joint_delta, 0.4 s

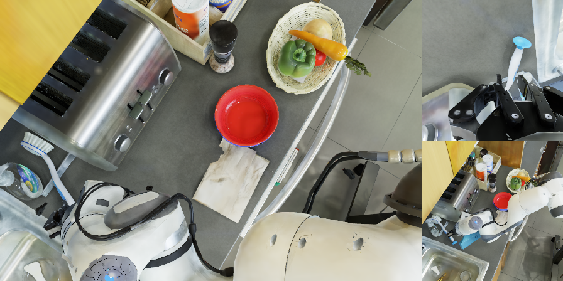R joints 38 62 -22 -72 -15 157 82, 800 294 59, 55 -15 -82, 56 80 23, 34. Camera 518 231 843, 8 -20 -98, -93 -38 0

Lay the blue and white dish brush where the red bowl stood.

R501511500535501470496501
